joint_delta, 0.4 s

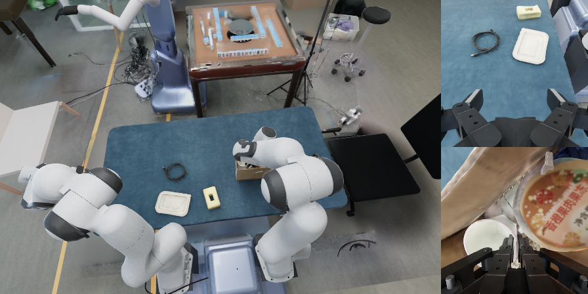R joints 25 3 -18 -150 28 152 -20, 433 -190 95, 1 20 -98, -69 -71 -16, 6. L joints 36 19 19 -112 -30 89 111, 348 547 197, 1 -71 -71, -100 -2 0, 85. Camera -101 -3 1233, 50 -3 -86, -11 -99 -3

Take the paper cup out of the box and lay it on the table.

R500500500500500500500515 L500500500500500500500501
